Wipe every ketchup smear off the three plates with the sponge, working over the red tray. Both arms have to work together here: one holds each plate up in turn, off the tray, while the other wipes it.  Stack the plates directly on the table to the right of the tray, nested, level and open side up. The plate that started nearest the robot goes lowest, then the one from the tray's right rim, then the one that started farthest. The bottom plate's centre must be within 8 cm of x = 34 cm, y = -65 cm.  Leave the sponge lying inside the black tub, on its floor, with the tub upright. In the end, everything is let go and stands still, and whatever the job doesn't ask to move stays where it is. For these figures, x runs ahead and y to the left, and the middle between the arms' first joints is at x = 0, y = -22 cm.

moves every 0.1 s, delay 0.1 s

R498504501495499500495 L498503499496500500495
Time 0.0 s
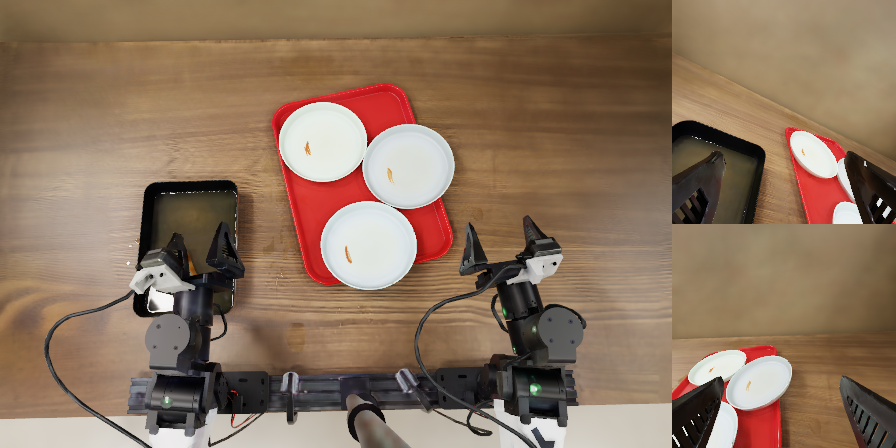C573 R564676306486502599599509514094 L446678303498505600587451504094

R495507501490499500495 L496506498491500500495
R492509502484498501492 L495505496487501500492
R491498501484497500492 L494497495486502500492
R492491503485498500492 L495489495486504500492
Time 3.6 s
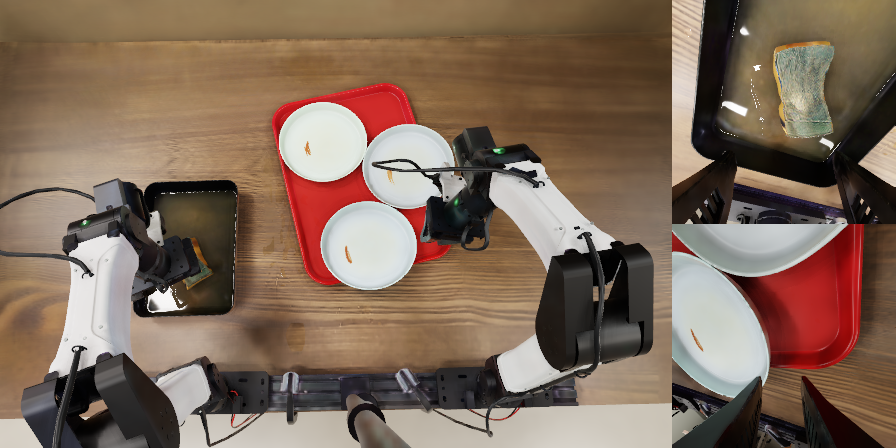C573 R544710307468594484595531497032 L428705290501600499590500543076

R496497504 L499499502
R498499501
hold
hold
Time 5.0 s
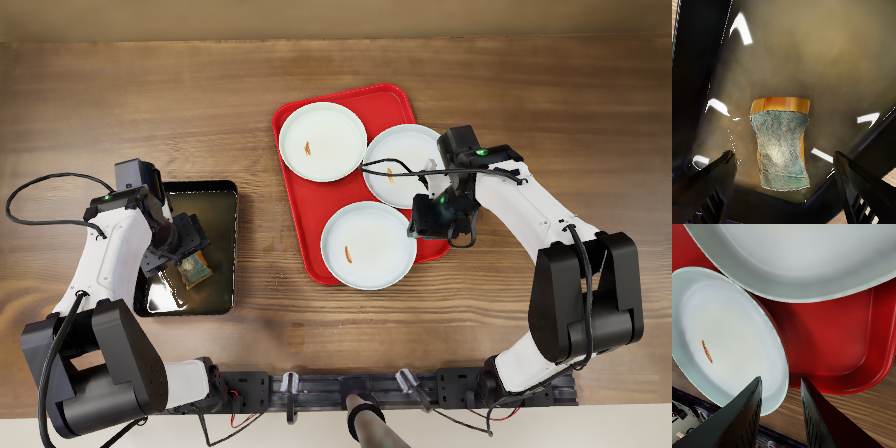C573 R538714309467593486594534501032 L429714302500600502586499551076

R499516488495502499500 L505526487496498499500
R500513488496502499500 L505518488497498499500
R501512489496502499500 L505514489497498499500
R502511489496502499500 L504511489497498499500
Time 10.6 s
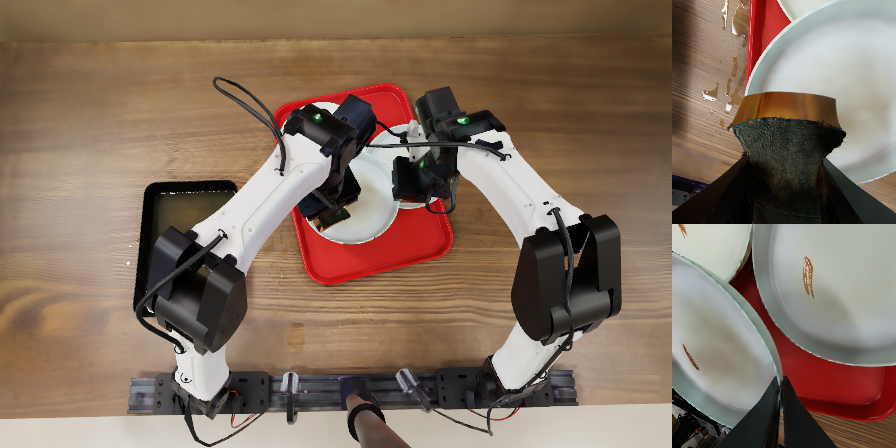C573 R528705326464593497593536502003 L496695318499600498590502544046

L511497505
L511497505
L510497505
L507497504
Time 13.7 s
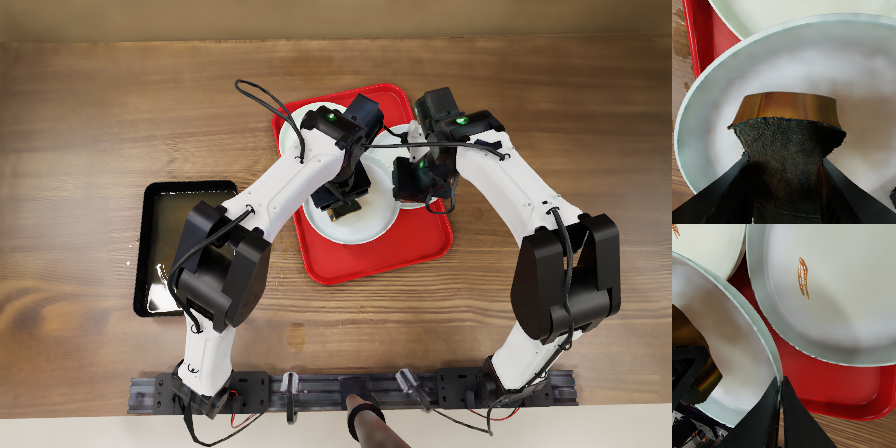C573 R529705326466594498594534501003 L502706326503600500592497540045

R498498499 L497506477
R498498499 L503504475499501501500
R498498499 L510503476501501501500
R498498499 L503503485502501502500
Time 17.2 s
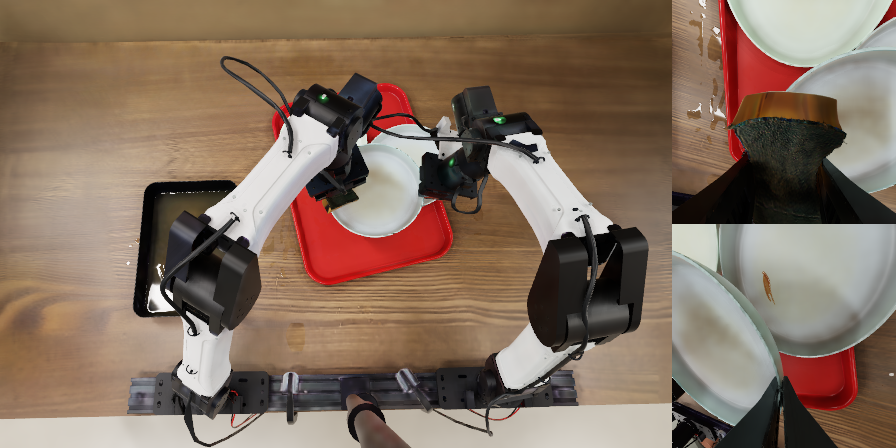C573 R542704327464593503593536494003 L500694326503600500592497539045

R541508485497505502500
R527507486497503502500
R526507486497503502500
R530507485497504503500
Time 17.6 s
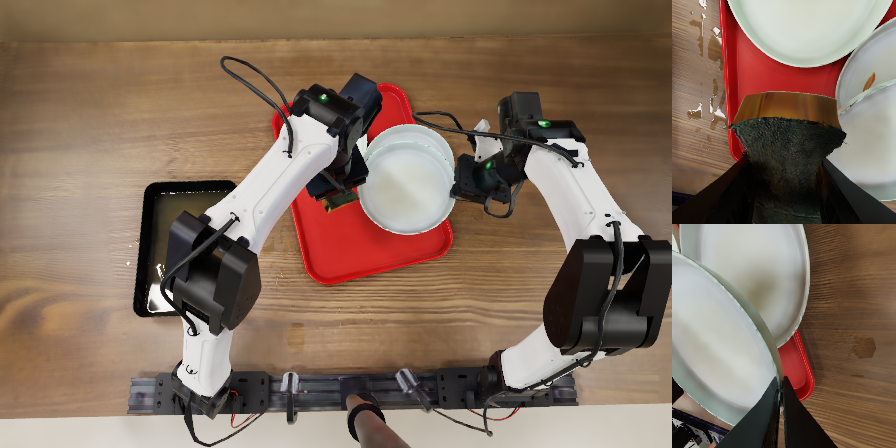C573 R556704326465593506593536488003 L500694326503600500592497539045

R537508484497506503500
R526507486497504503500
R524507486497503503500
R528507486497504503500
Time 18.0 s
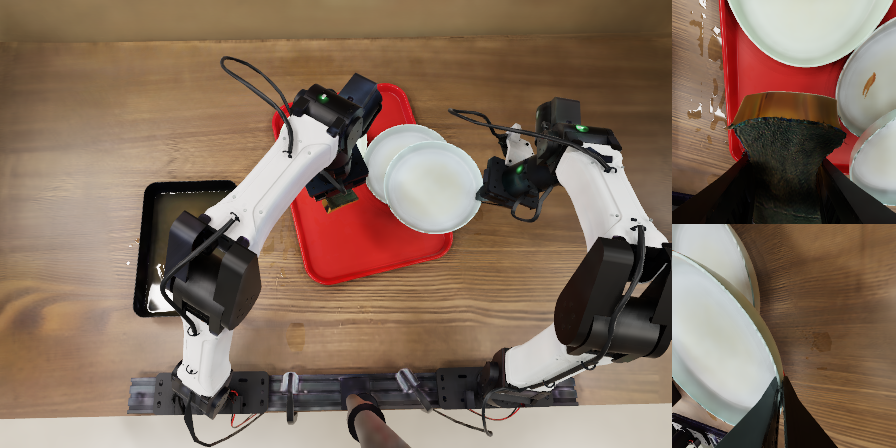C573 R567704325465593508591536481003 L500694326503600500592497539045

R535508487497506504500
R525508488497504503500
R524508490498503504500
R528508491498504504500
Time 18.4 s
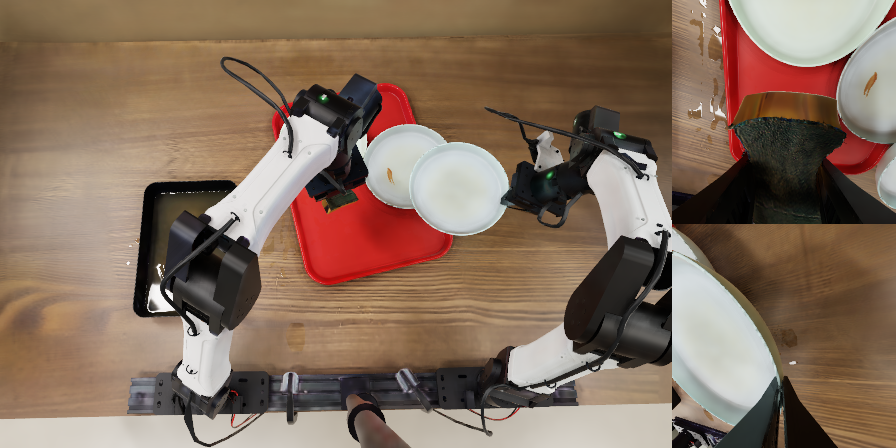C573 R579704323465593510590536475003 L500694326502600500592498539045

R536509492498505504500
R526509495498504503500
R525509496498503504500
R529508496498504504500
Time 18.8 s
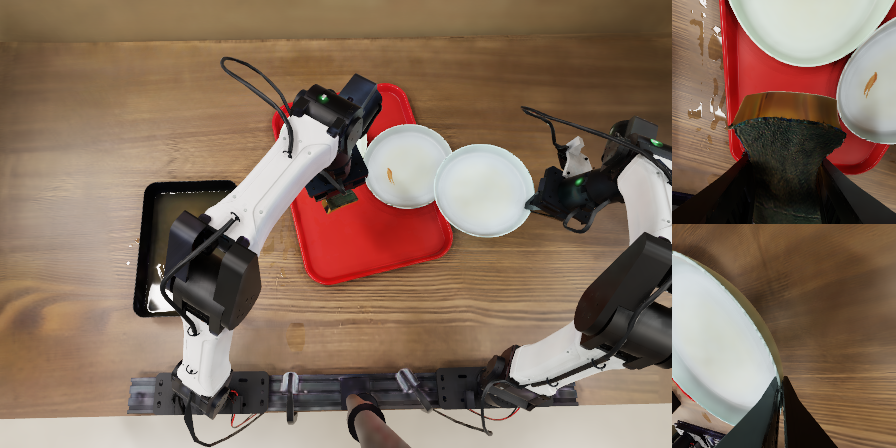C573 R590704320465593513588537469003 L500694326502600500592498539045

R537509496498506504500
R527509496498505504500
R526509496498504504500
R530509496498504504500
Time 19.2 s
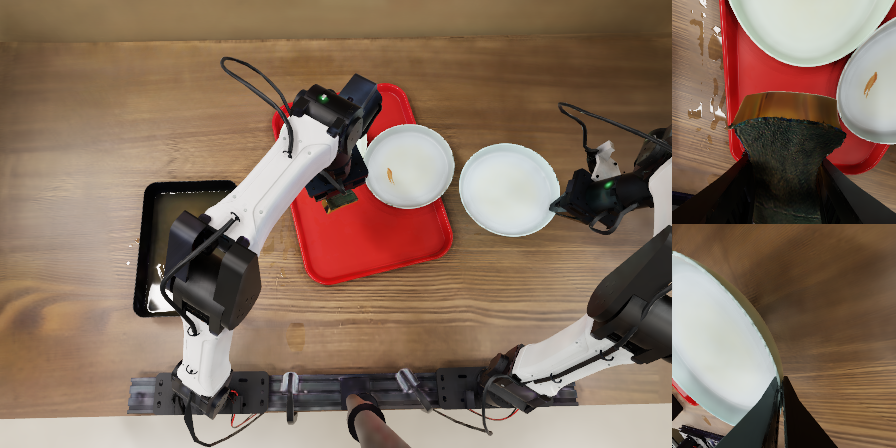C573 R601705319465593515585538463003 L500694326502600500592498539045

R537510496498506504500
R527511496499505504500
R526512496499504504500
R529513496498505504500
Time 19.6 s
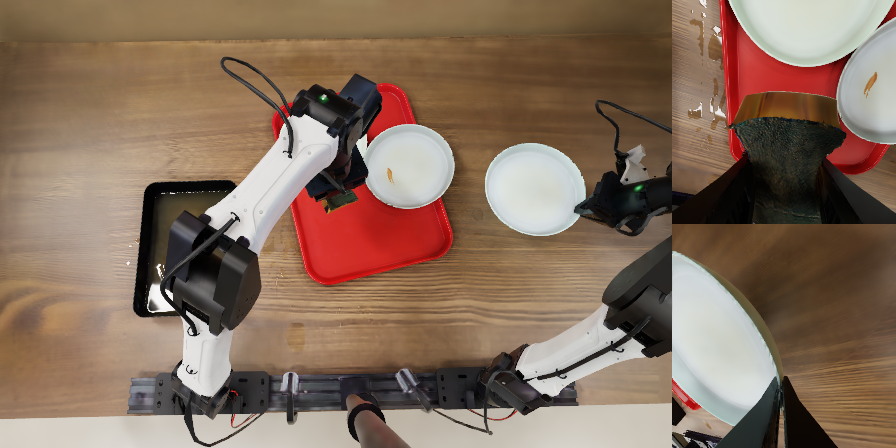C573 R613705318466592517582538458003 L500694326502600500592498539045

R535515496498506504500
R534521495498506504500
R528525495498505504500
R516523496498503504500
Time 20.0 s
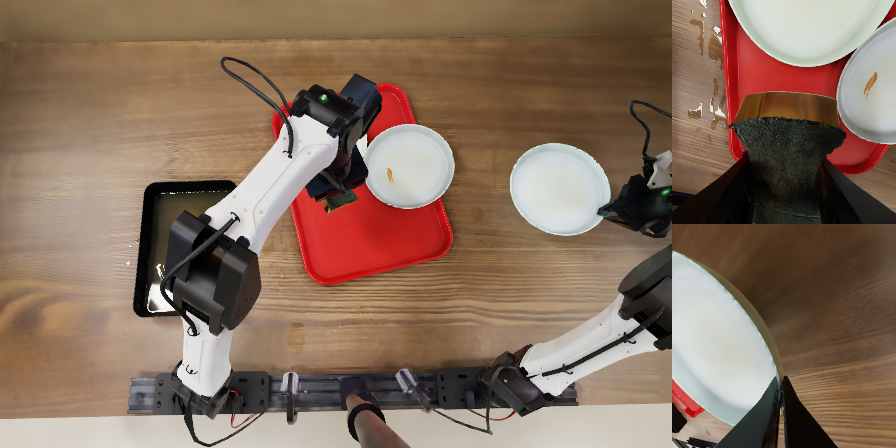C573 R625707318467592519579538452003 L500694326502600500592498539045

R507525497499502504500
R503526499499501503500
R501528499499501504500
R497530496498501505500
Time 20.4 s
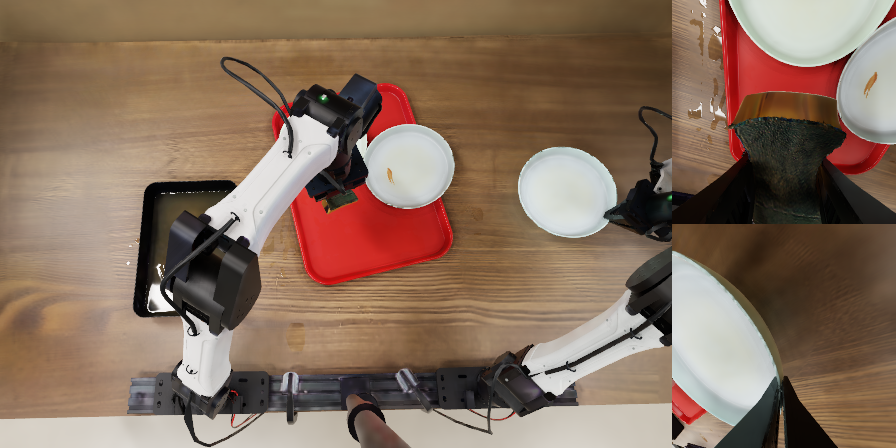C573 R629711318467592520578538451003 L500694326502600500592498539045

R495527494497501505500
R492526493497500506500
R491526493496500506500
R491528492496501506500
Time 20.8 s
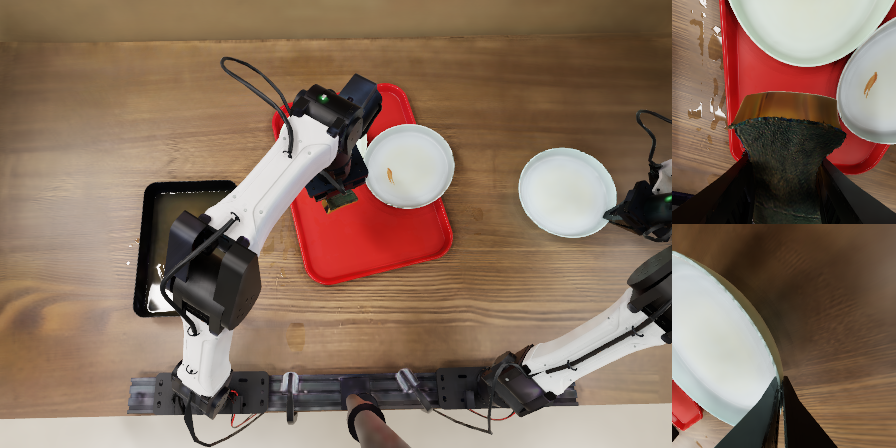C573 R630714318468592521579538451003 L500694326502600500592498539045

R490529492496501506500
R490528492496501506500
R490526491496501506500
R490523491496501506500
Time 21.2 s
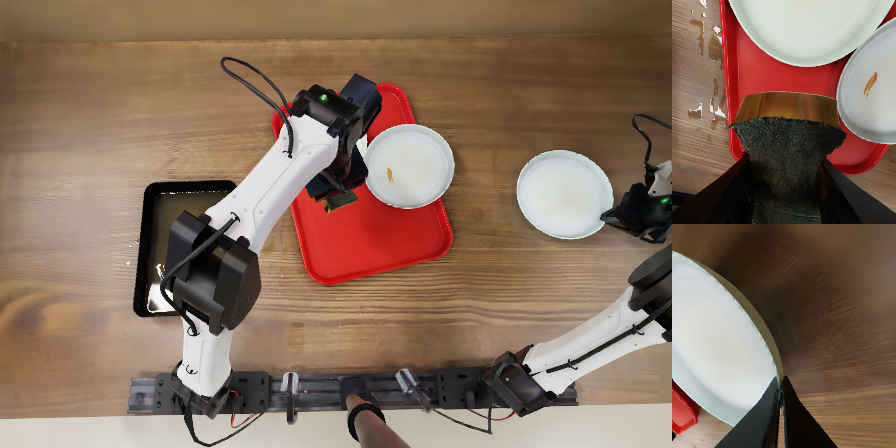C573 R630717319468592521579538451003 L500694326502600500592498539045

R490521492496501506500
R491520492497501506500
R491520492497501506500
R490519492496501506500
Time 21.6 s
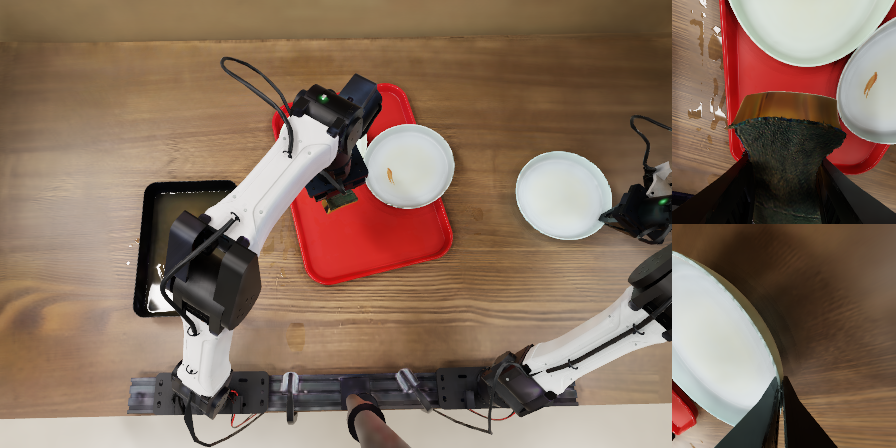C573 R630718318468592521578538451003 L500694326502600500592498539045

R491515493497501505500
R495508497499501503500
R498502500
hold
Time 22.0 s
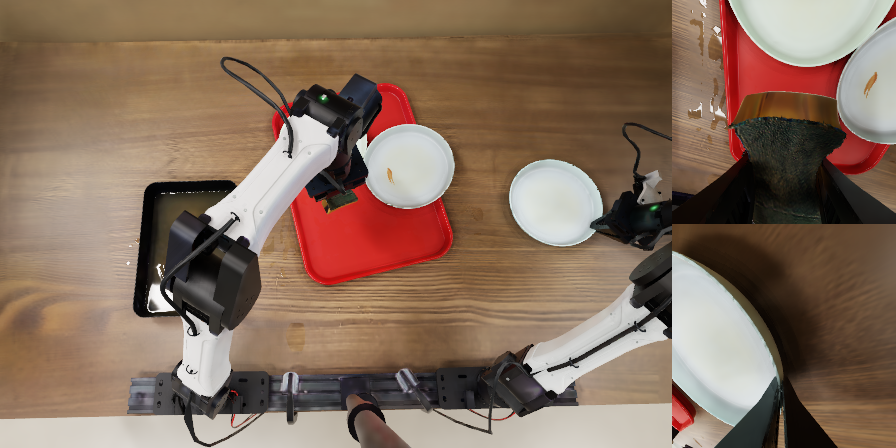C573 R628722316464592518577540450003 L500694326502600500592498539045

hold
hold
hold
hold
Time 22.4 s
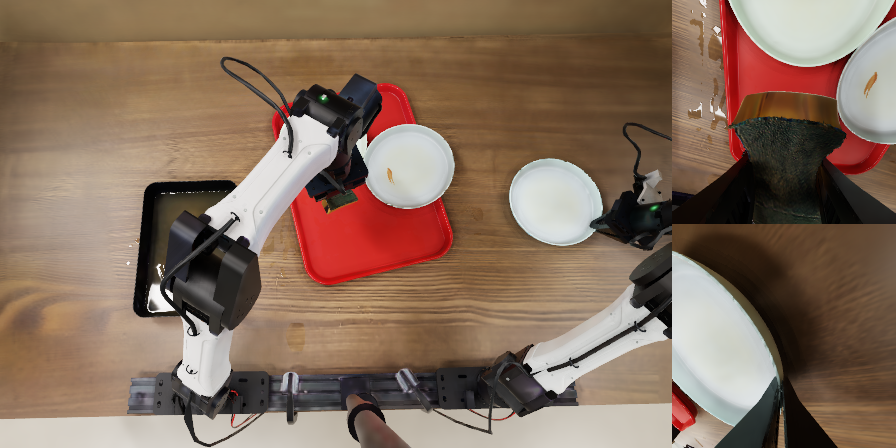C573 R628722316464591519576541450003 L500694326502600500592498539045

R500501500500500500528
R500500500500500500528
R501500499499500500516
R501501499
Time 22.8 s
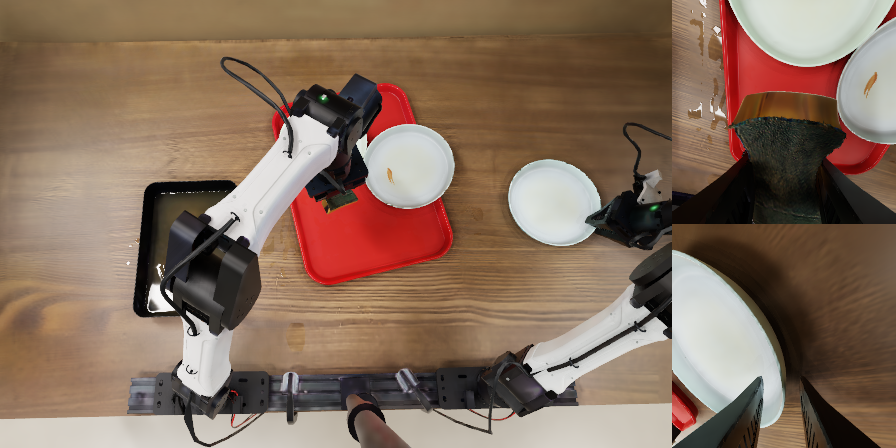C573 R627722317463591519576541450030 L500694326502600500592498539045

hold
hold
R503491499
R505483498
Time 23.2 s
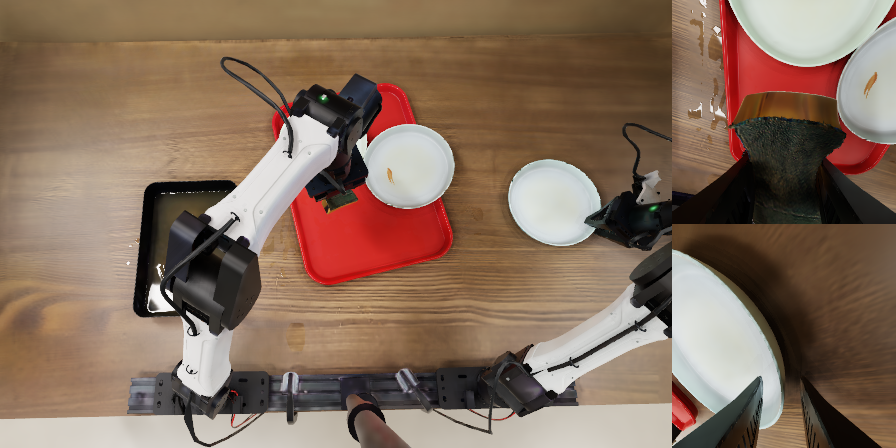C573 R627722316463591519576541450030 L500694326502600500592498539045

R510466497
R517450499502499497500
R505451507504496494500
R490458515505492491500
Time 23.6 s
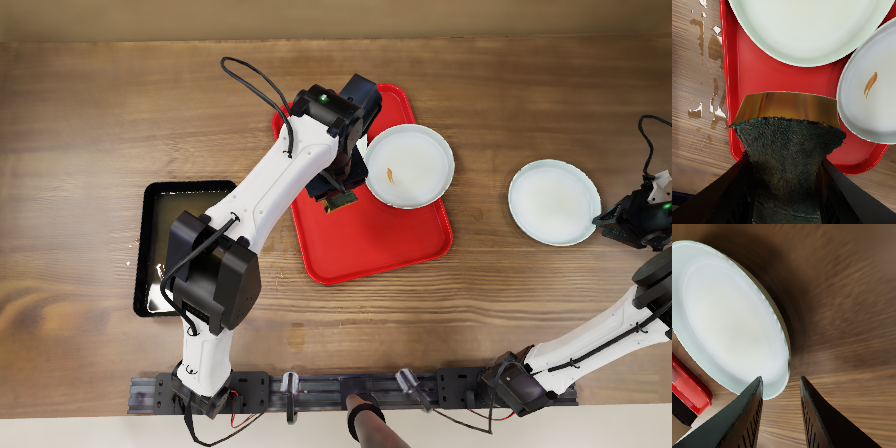C573 R629714314460590517573543447030 L500694326502600500592498539045

R482466514504491492500
R471472518503489493500
R467479517502489493500
R461483517501489493500
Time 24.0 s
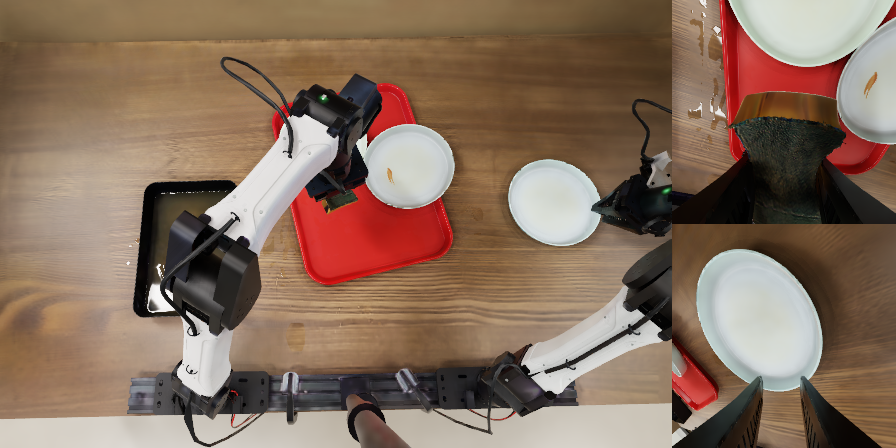C573 R622708319462591516579541455030 L500694326502600500592498539045

R472486511501493494500
R474487511502493494500
R471488513502493493500
R464488515501491493500
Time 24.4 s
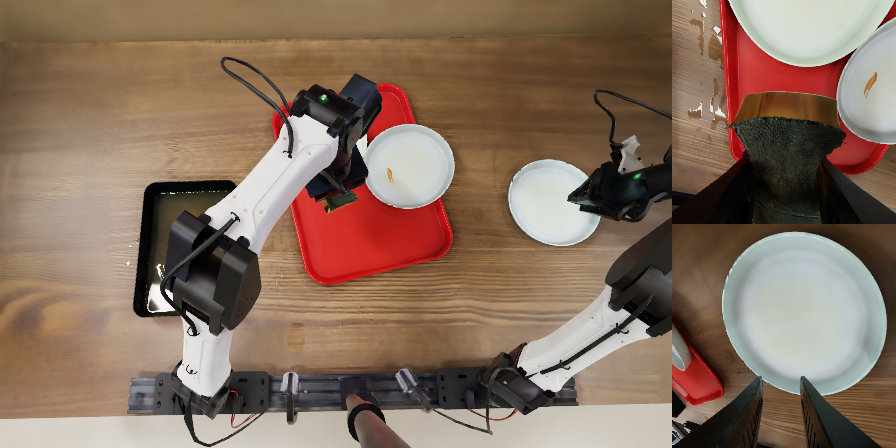C573 R611707324463592511584538463030 L500694326502600500592498539045

R472487512502493494500
R473487512502493494500
R471488513502493494500
R464489516502491493500
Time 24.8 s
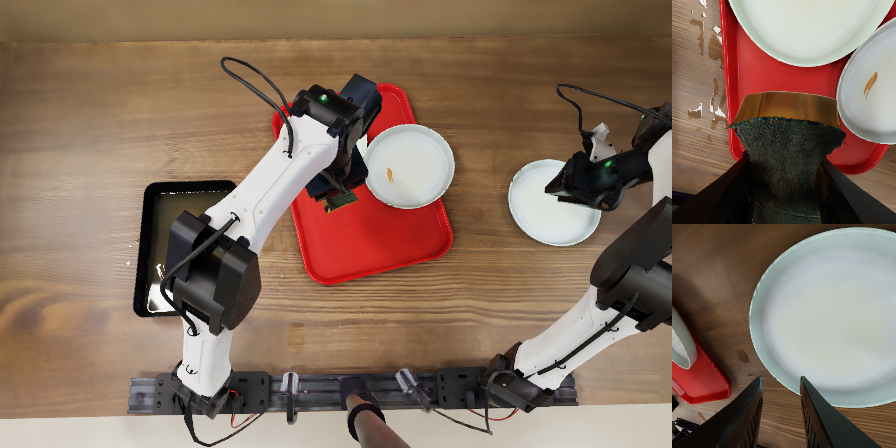C573 R601707328465593508588536470030 L500694326502600500592498539045

R473488512503493494500
R474488512503494494500
R471489514503493494500
R465489517503491493500
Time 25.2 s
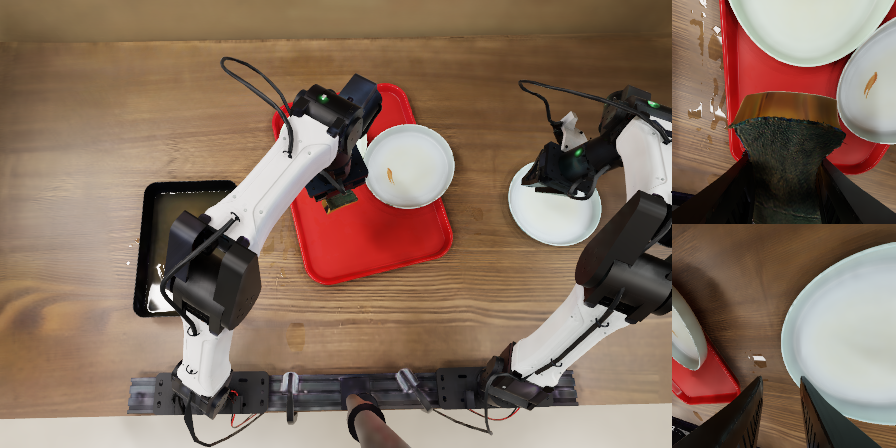C573 R592707332466594505591534477030 L500694326502600500592498539045

R473489514503493494500
R476489517504494494500
R474490521505493493500
R469490525505492493500
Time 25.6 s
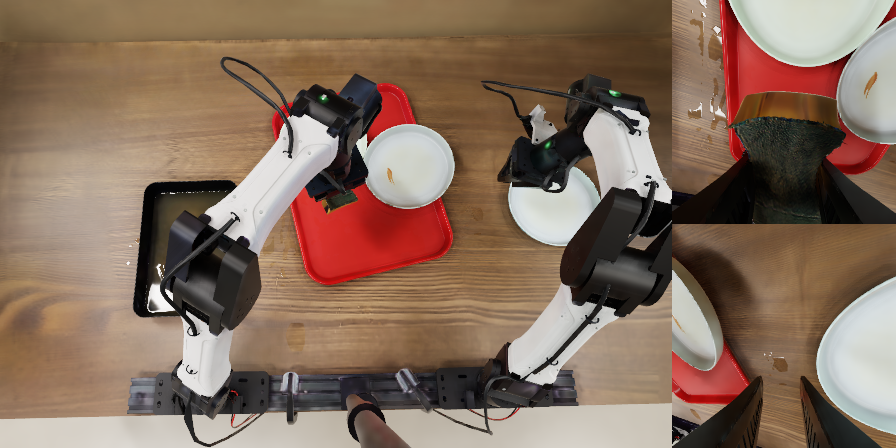C573 R581707335469595501594531485030 L500694326502600500592498539045

R475493520504493495500
R479496518503495495500
R481497517502495495500
R480496518503495495500
